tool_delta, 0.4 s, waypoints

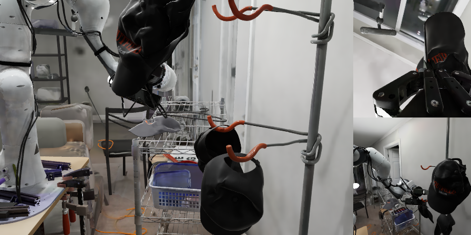R -115 57 845, -24 -27 -93, 91 27 -31, 4. Camera 417, 0 23 97, 100 0 0

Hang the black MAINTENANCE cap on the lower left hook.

R491505501497499501496
